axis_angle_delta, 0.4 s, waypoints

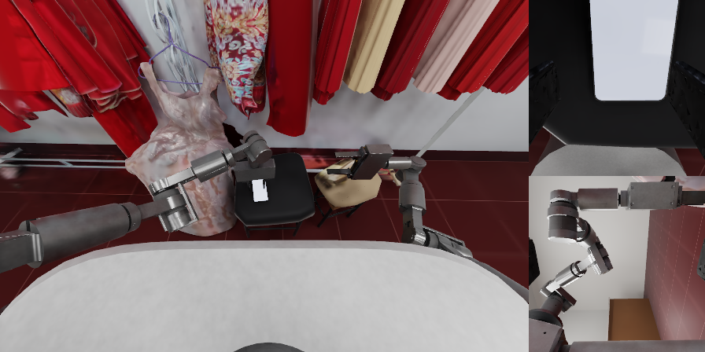R 489 -267 278, 0 100 -1, 0 -1 -100, 94. L 506 40 80, 0 -1 -100, 11 -99 1, 62. Base. Camera 65 2 827, 56 0 -83, 0 -100 0

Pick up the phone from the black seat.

right position: 0.0 0.0 0.0; rotation: -0.28 0.70 -0.66 0.1; gripper: 9.4
left position: 1.3 -0.8 -5.8; rotation: 0.49 0.21 0.85 0.6; gripper: 9.4
base: 0.0 0.0 0.0
